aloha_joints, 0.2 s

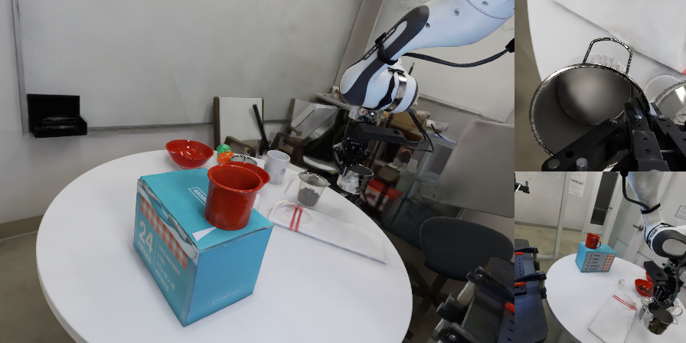R joints -16 52 -16 -90 18 140 -7, 593 -347 139, -1 0 -100, 54 84 -1, 4. Camera 247 500 464, 57 -72 -41, -69 -68 23
[-0.286, 0.913, -0.282, -1.573, 0.322, 2.435, -0.126, 0.04]

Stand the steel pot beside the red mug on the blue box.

[-0.196, 0.790, -0.303, -1.730, 0.324, 2.472, -0.040, 0.00]
